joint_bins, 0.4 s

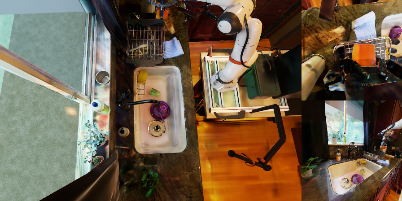R joints -48 23 6 -84 4 100 -37, 487 -415 250, -4 19 -98, 14 97 18, 68. Camera 569 446 1233, 0 -22 -98, -100 0 0

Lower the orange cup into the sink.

152 87 138 69 120 144 160 78
